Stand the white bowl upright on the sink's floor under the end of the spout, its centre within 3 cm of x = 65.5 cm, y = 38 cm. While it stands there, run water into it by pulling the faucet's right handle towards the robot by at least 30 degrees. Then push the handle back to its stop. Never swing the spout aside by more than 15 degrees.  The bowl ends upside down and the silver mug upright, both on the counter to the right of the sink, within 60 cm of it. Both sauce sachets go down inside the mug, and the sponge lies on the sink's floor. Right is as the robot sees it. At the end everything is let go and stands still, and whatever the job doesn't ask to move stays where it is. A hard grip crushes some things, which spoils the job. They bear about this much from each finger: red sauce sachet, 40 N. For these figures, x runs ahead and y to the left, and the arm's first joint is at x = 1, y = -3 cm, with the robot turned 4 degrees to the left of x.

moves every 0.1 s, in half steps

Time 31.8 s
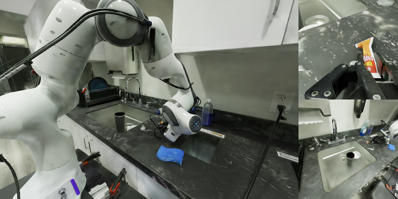C516 R521599435474546585596500529027e475474345

R500500500500500500474
R500500500500500500474
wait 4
R497490501
R495480502498498499490
R479462512491494495490
R464446519484490490490
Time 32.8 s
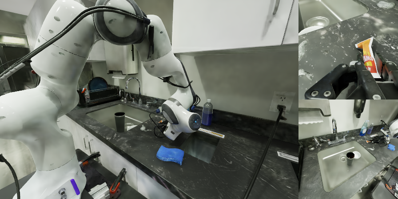C516 R521597435474546585595500530027e474473345

R433432534470480483490
R409428543457474477490
R386430554445466469490
R374432560439464462490
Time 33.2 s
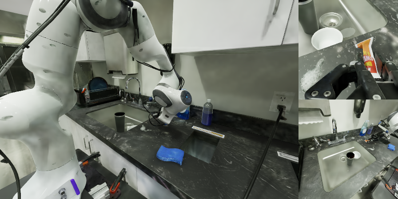C516 R507586444467563570590499544027e459462352

R369438563438462458490
R371442561439462456490
R374452560444464453490
R381460563447464452490
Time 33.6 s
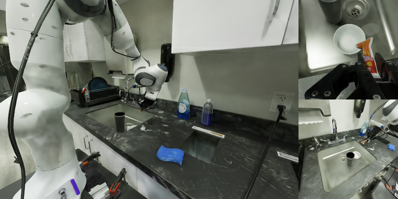C516 R487578454468584543579499561027e440454357

R382472567452464450490
R384482574457464447490
R386488586463464447490
R387492596468462447490
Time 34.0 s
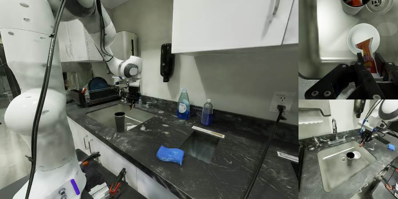C516 R464575463490599510563498577027e430453361

R390496600468462451490
R392502598469464455490
R413506593472470463490
R430510586476476471490
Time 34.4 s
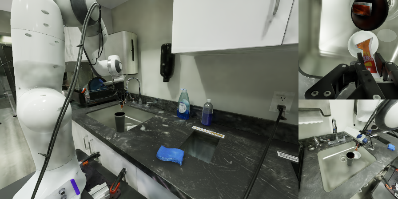C516 R445573473515599495548497588027e428455368

R456512572484482480490
R475512561487488487490
R495510547492492493490
R505508535495494496490
